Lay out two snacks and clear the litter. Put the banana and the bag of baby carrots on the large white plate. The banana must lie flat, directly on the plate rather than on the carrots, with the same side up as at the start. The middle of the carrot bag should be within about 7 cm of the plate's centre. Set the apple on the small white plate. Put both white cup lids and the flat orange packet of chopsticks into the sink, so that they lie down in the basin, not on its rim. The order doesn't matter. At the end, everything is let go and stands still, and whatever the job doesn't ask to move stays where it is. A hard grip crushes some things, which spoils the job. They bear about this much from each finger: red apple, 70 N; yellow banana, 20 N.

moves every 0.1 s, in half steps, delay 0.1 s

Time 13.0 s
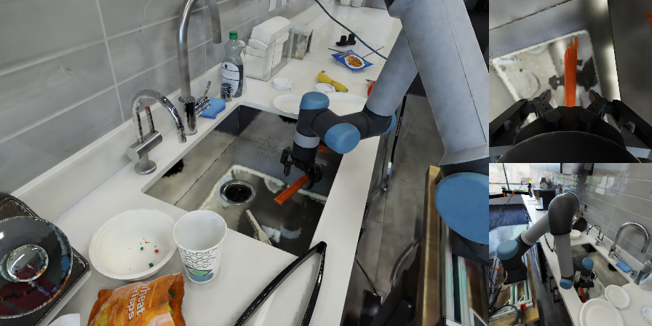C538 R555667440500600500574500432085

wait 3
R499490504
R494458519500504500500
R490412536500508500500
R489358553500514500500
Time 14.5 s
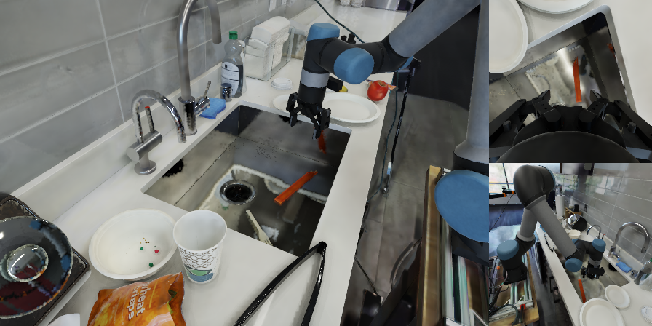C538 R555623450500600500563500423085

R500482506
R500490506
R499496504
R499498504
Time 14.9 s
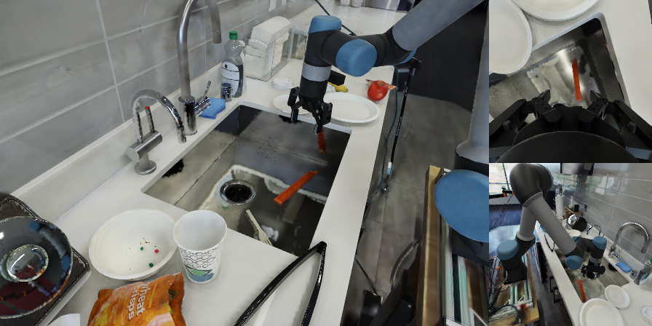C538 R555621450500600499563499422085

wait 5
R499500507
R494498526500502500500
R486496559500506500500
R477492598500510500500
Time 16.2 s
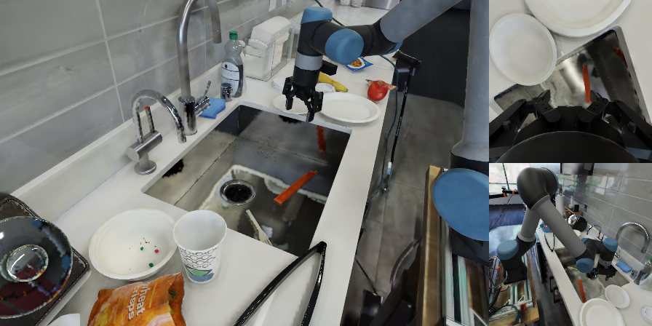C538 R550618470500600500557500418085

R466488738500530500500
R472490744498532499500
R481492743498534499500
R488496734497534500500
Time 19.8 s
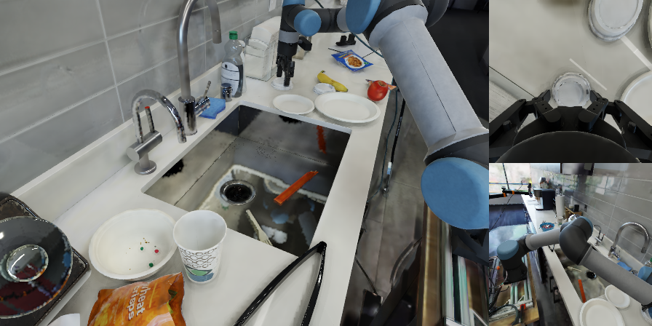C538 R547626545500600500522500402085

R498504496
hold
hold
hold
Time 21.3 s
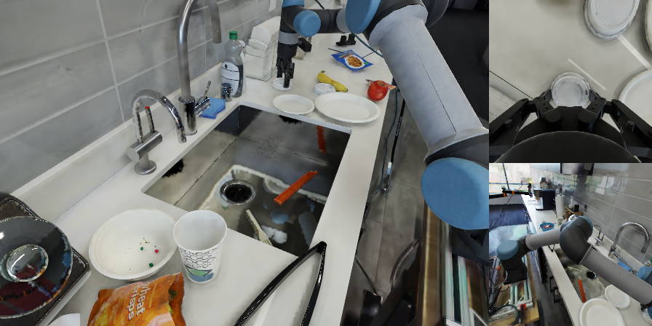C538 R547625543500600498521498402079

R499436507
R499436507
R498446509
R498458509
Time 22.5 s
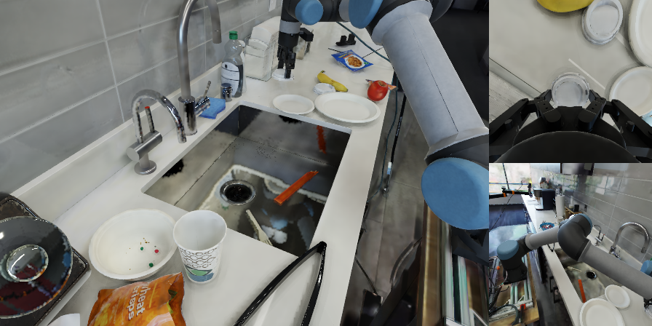C538 R547616544500600499521499402079

hold
R501504498
R501506498
R501506498
R501506498
R501506498
R500506497
R500506497
R500506497
R496506492
R487506476
R473504448500502500500
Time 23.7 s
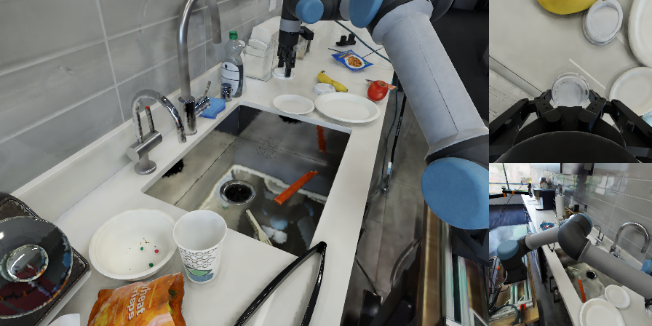C538 R547616544500600500521500402079

R456502413500506500500
R443500376500508500500
R434500337500510500500
R432502301500512500500
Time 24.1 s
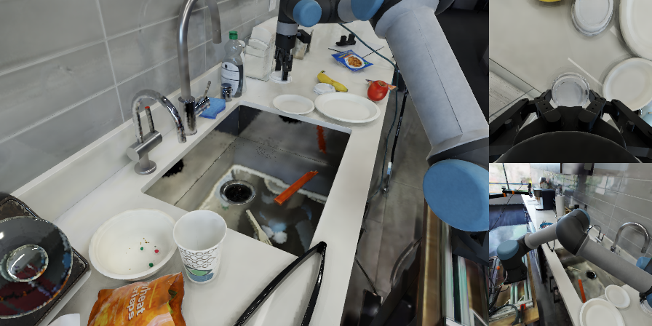C538 R542617533500600499519499402079

R435504270500514500500
R446506245500514500500
R462506297500512500500
R474508286500512500500
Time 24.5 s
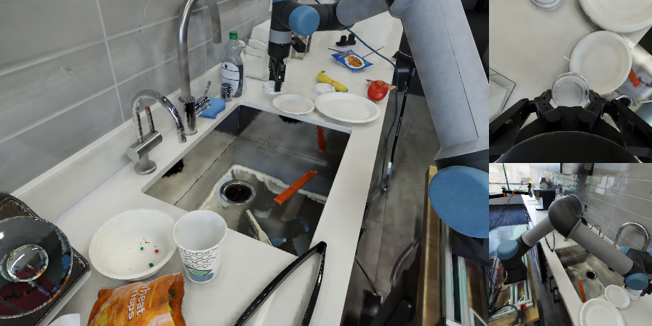C538 R534617506500600499513499401079

R486510278500512500500
R494512262500512500500
R505514258500512500500
R512514275500510500500
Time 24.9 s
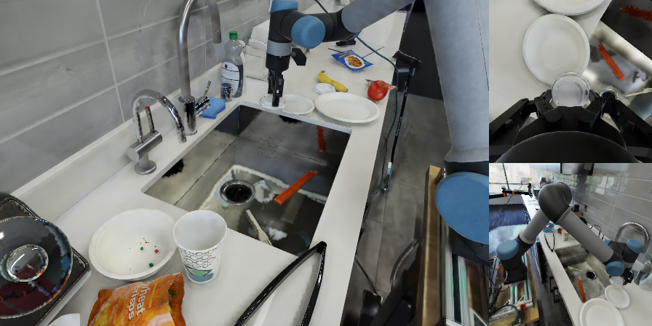C538 R533619481500600499509499400079

R518512306500508500500
R516510354500506500500
R512506403
R508502441
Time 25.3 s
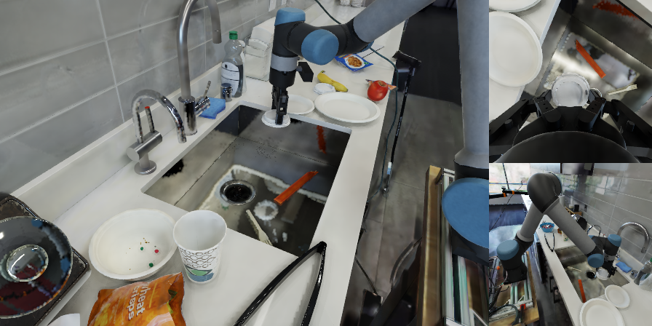C538 R534620459500600499505499400079

R504500467
R501500483
R501500490
R501500493
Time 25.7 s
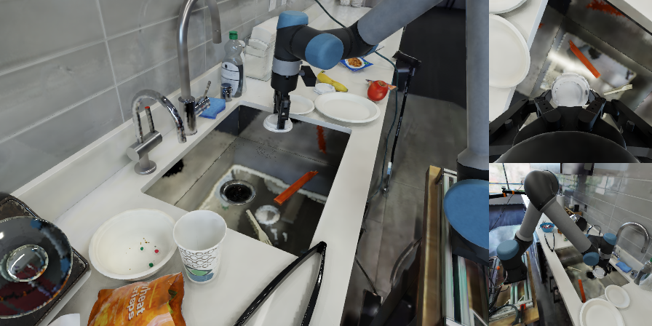C538 R535621456500600499505499400079

R501500496
hold
hold
hold
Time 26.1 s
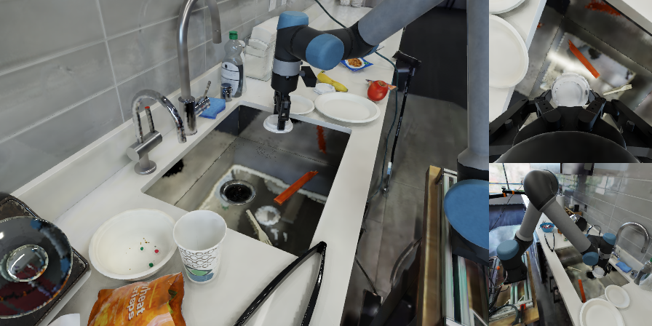C538 R535621455500600500505500400079

hold
R496526505
R491596514
R490686515
R494764510
R498730506
R505740491
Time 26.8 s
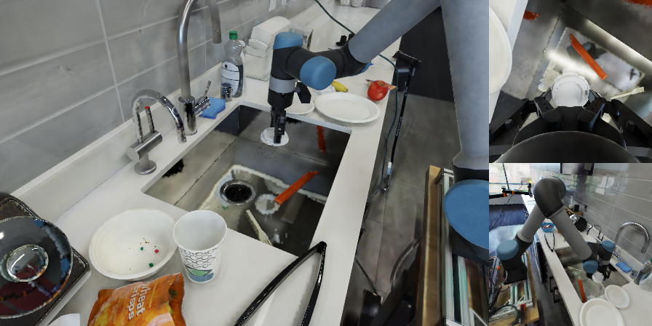C538 R534642457500600500505500400079

R510700482
R510648482
R509598486
R506556490
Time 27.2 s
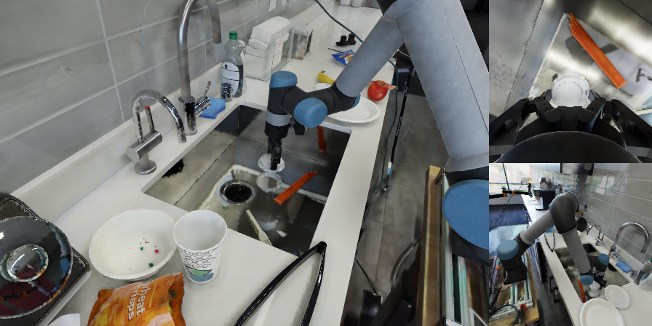C538 R534663456500600500505500400079

R505530494
R504518495
R503512497
R503508497
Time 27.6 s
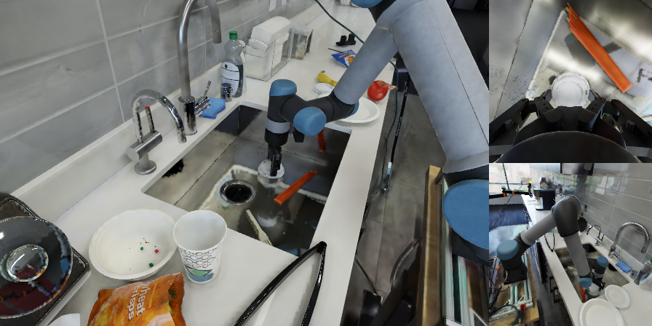C538 R535666455500600500505500400079

R501506498
hold
hold
hold
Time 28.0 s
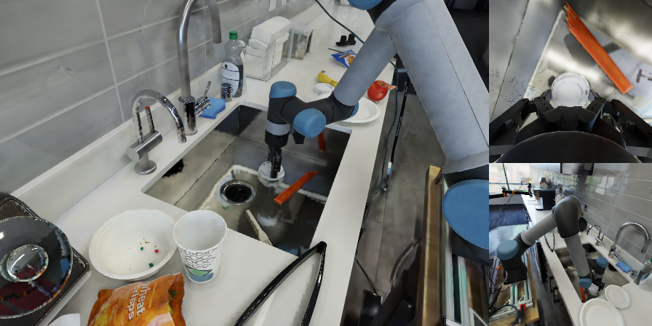C538 R535668455500600499505499400079

R499496502
R499496502
R499496502
R499496502
hold
R499496502
R499496502
R499498502503500500506
R499498502502500501506
R499500502500500500506
R500500500500500500506
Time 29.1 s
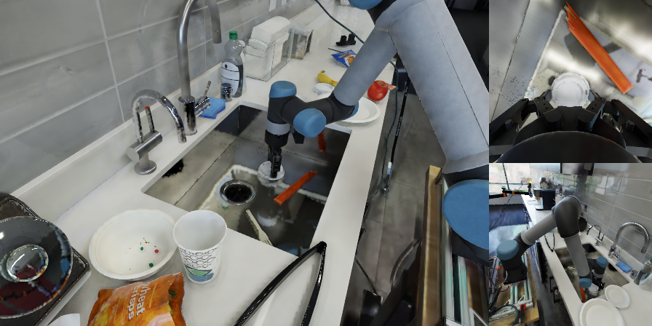C538 R535667455500600500505500400082

hold
hold
hold
R499474504
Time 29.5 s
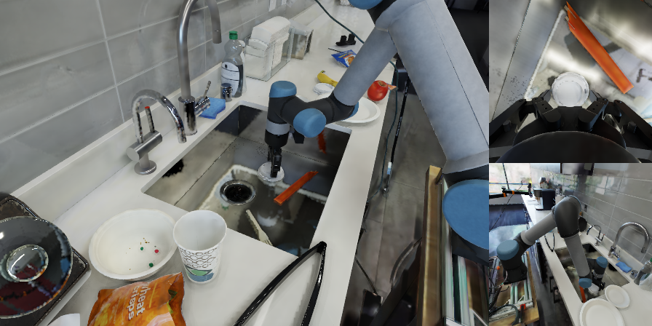C538 R535667455500600500505500400084

R494404510
R493316515
R495238509
R499274504
R505264491
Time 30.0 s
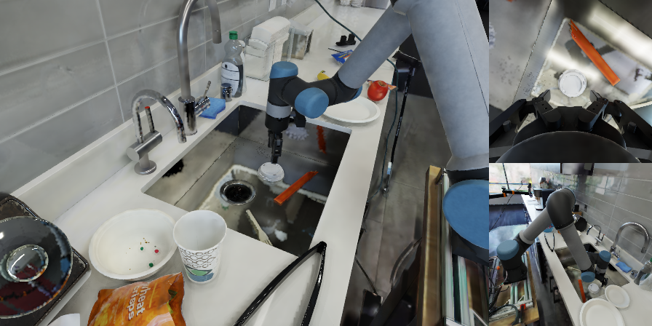C538 R534645457500600500505500400084

R510306485
R509360486
R506410490
R505452494
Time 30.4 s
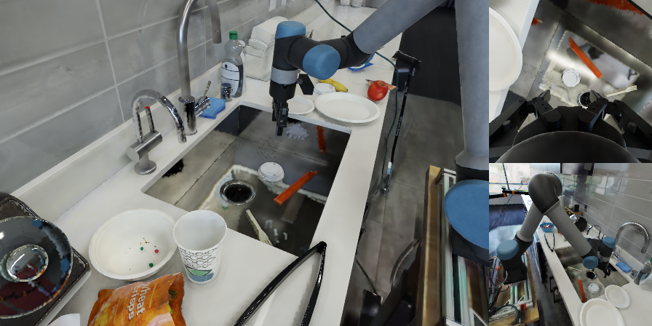C538 R535624455500600500505500400084

R503476497
R500488500
R500496500
hold
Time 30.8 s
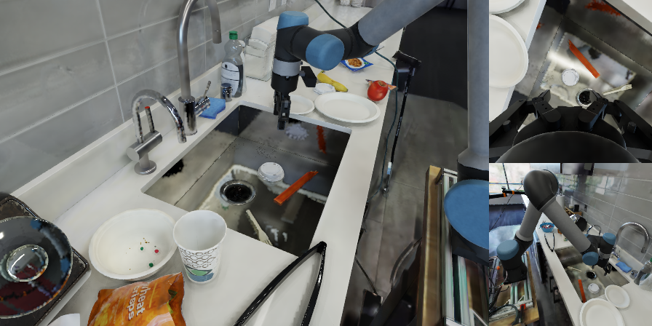C538 R535620455500600500505500400084

hold
hold
hold
hold
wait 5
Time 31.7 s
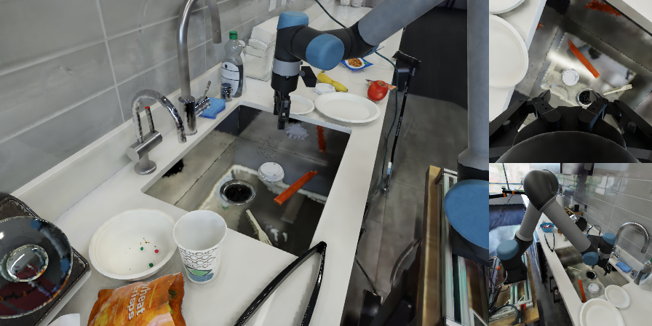C538 R535621455500600500505500400084

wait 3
R505498522500506500500
R521494578500520500500
R551490656500538500500
R594486742500560500500
R586488714500554500500
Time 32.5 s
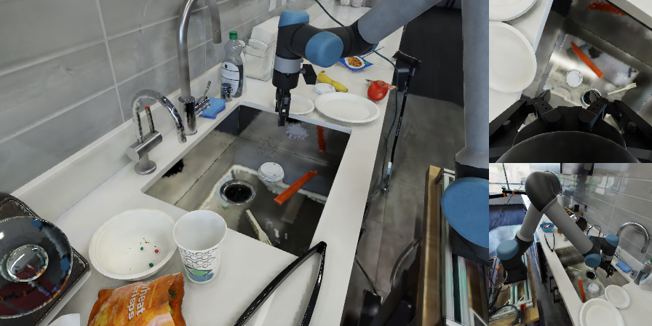C538 R538620466500600500495500400084

R630486762500568500500
R604488696500552500500
R653488734500564500500
R623490677500550500500
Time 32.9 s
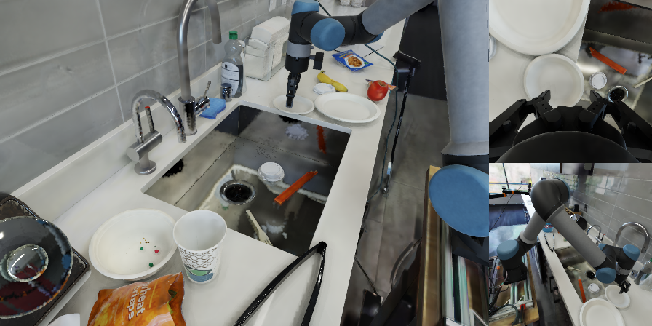C538 R551619495500600500470500405084

R669490709500560500500
R635492656500546500500
R669492675500554500500
R680492665500554500500
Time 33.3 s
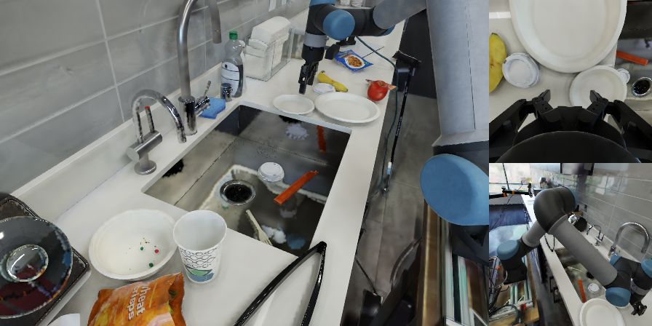C538 R569618517500600500450500414084

R662494643500548500500
R623496602500536500500
R579496562500522500500
R544498532500512500500
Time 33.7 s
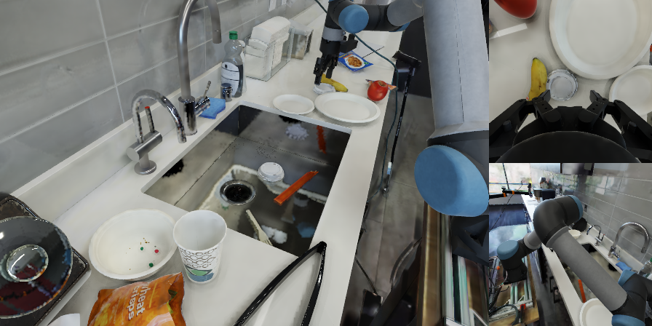C538 R587617533500600500435500424084

R521498515500506500500
R509500508
R505500504
hold
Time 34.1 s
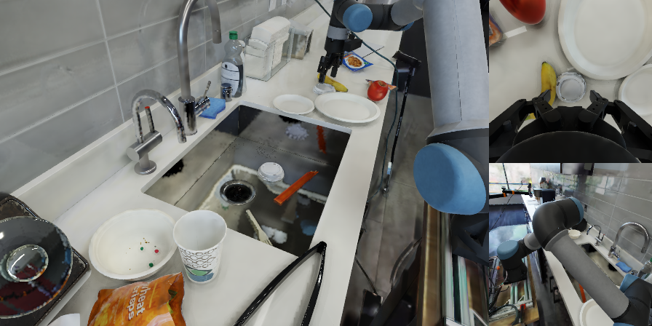C538 R589617535500600500433500426084

hold
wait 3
R497518500
R494556500
R494574500
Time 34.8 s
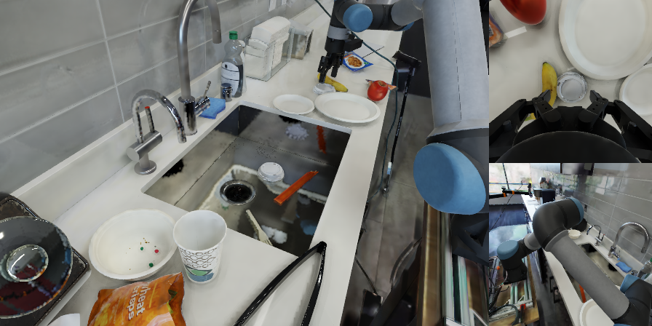C538 R589618535500600500432500426084

R494566500
R495552496
R497534495
R496522492
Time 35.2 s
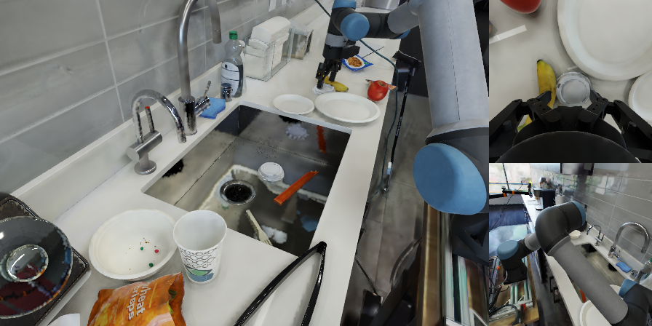C538 R589624536500600501432501426084

R498516490
R498514490
R498512490
R498510490
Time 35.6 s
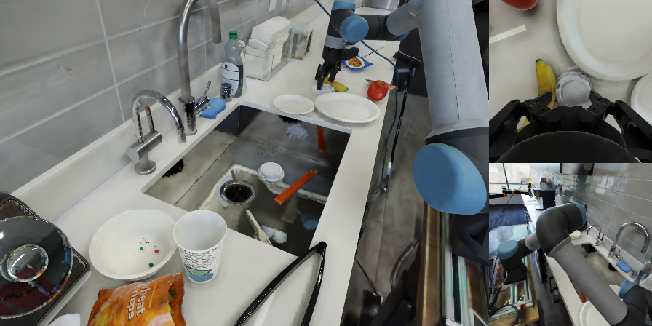C538 R589625536500600501433500426084

R498506493
R500504497
hold
hold
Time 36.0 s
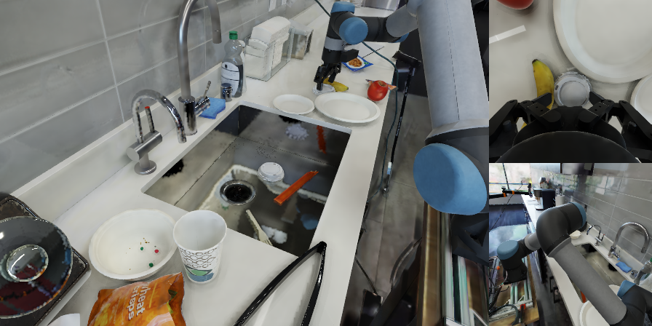C538 R589627535500600500433500426084

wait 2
R502496501
R502496501
R500496503
R500496503
R500496503
R500496503500500500493
R500496503500500500493
R500496503500500500493
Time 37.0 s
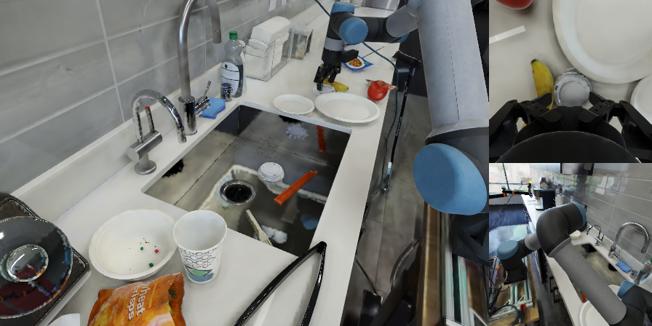C538 R589627535500600499433499426084

R500496503
R500486503
R500474503
R500462503
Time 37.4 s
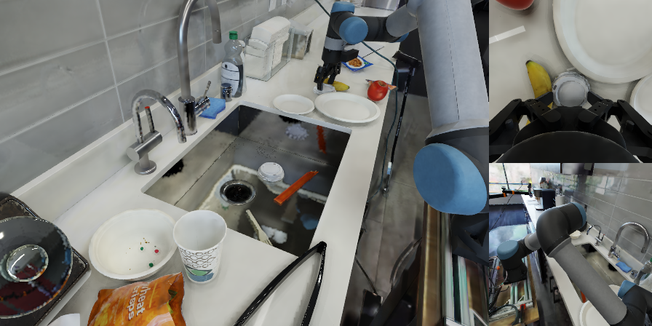C538 R589626535500600499433499426078

R500452503
R500448503
R500444503
R500446503
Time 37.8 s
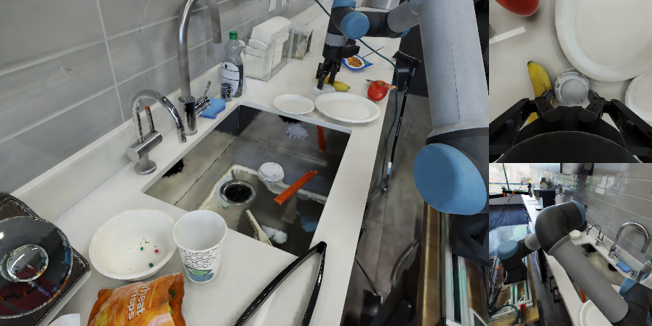C538 R589622535500600499433499426078

R500456503
R500468503
R499476504
R499482504
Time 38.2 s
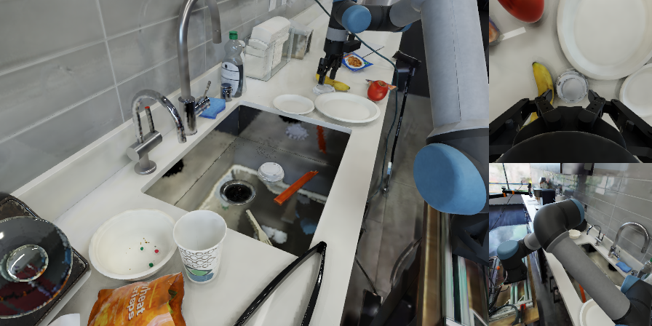C538 R589618535500600499433499426078

R499486504
R499488504
R499488502
R499492502
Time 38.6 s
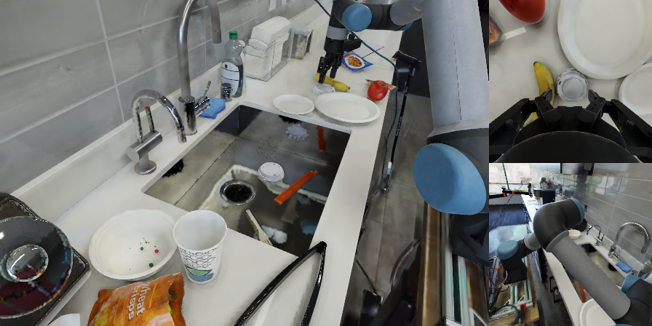C538 R589617535500600499433499426078

R499494502
hold
hold
hold
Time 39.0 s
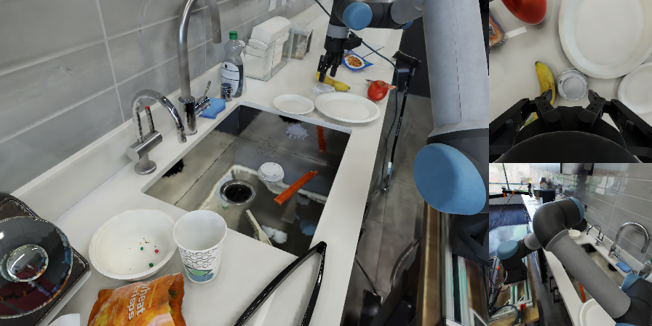C538 R589616535500600500433500426078

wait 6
R500504500500500500507
R501504498500500500507
R501504498500500500507
R501504498500500500507
R500504497
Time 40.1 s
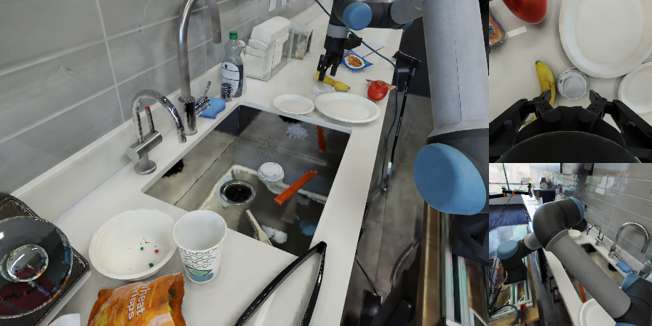C538 R589616536500600500433500426084

R500504497
R501504496
R501504496
R501504496
R500504497
hold
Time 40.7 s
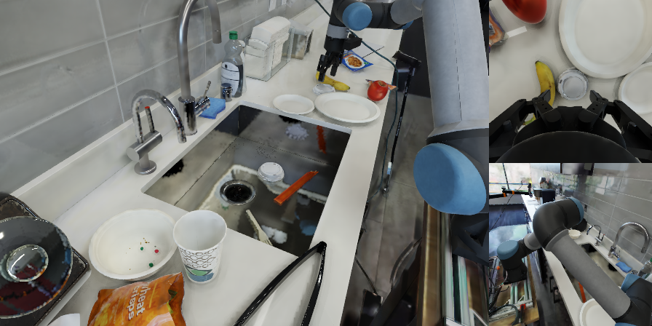C538 R589616535500600500433500426084

hold
R500500500500504500500
R500502500500510500500
R498502499500522500500
R498502499500536500500
R498502499500552500500
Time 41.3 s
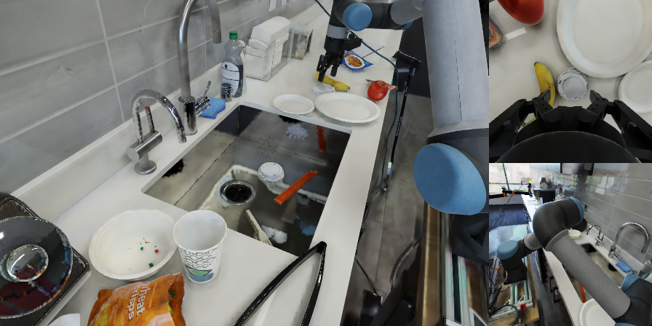C538 R589616535500600500429500430084

R497502497500564500500
R497500497500574500500
R498500496500582500500
R498500496500586500500
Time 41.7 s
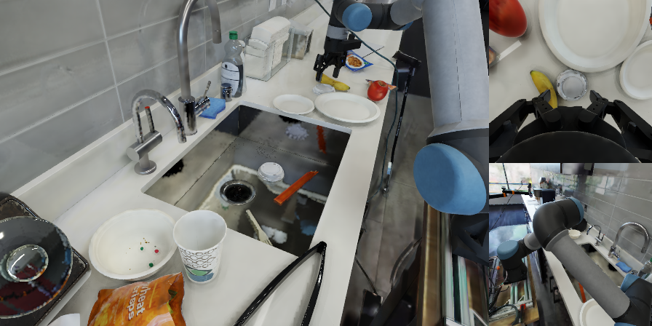C538 R589617535500600500412500452084

R497500497500586500500
R497498497500584500500
R497496497500578500500
R496496499500570500500
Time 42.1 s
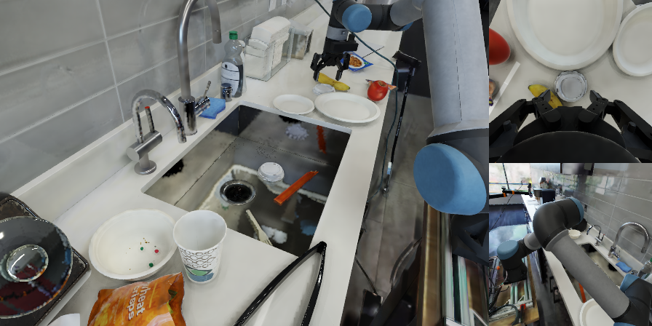C538 R589617534500600499401500486084

R496496499501558498500
R496496499501544498500
R497494500501528498500
R497494500500516500500
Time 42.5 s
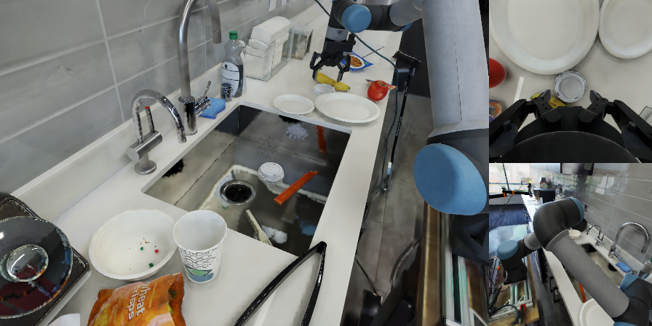C538 R588618534500600499400500509084

R499494502502508501500
R499494502
R499494502
R502494501
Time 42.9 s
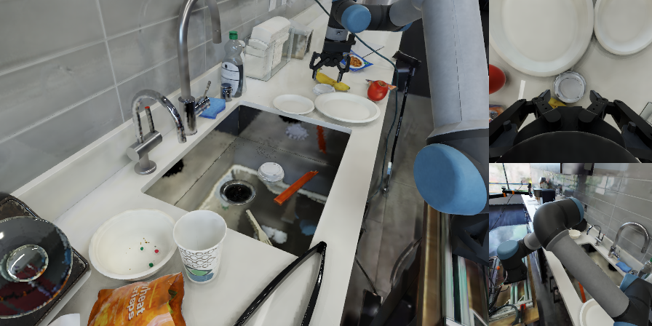C538 R588618534500600499401500513084

R502494501
R502494501
R502496501
hold
